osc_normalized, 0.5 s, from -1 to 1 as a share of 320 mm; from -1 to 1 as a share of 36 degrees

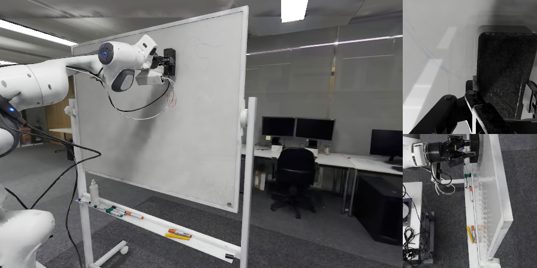R 579 -189 907, 99 -2 11, 2 100 0, 45. Camera -181 -741 711, 89 44 -16, 44 -90 1

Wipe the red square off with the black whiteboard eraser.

[-0.292, -0.140, -0.216, 0.118, 0.272, -0.218, 0.89]
